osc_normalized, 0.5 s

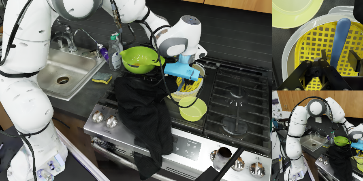R 594 -211 146, 10 3 -99, -29 96 0, 46. Camera -135 -565 816, 56 49 -67, 65 -76 0

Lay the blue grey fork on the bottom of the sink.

[-0.001, 0.000, -0.002, 0.000, 0.000, 0.000, -0.04]
